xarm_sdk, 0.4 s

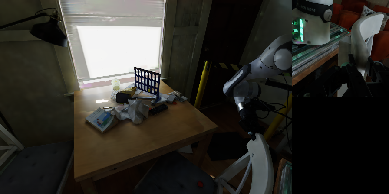R 239 -154 138, -48 85 -22, 82 53 23, 22. Camera 297 581 662, 59 -62 -52, -72 -69 2
arm.set_servo_cartesian([239.0, -154.3, 137.7, 133.7, -71.6, 167.4])
arm.set_gripper_position(211)

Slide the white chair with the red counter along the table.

arm.set_servo_cartesian([241.6, -228.1, 149.2, 127.0, -73.8, 182.9])
arm.set_gripper_position(4)
